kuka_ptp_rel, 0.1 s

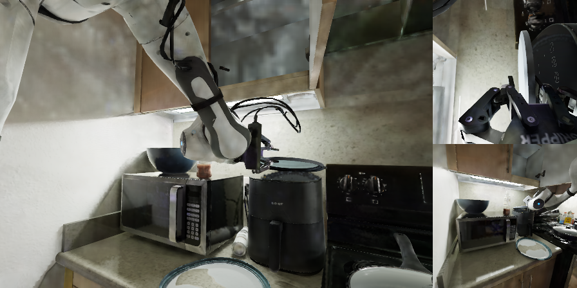R joints -11 7 6 -117 -130 138 50, 728 -151 372, 81 -58 -7, -8 1 -100, 36. Camera -30 -286 359, 90 43 7, 43 -90 1

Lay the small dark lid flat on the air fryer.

PTP_REL {A1 -0.12, A2 0.46, A3 -0.63, A4 1.15, A5 5.83, A6 3.15, A7 -6.67}
GRIP(39.8)
